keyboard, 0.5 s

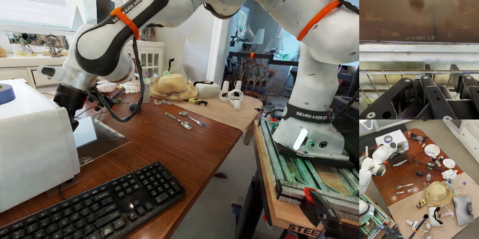R -339 293 423, -30 88 -37, 77 0 -64, 31. Camera 356, 3 42 91, 100 -8 0

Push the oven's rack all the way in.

> d20 r33 w20
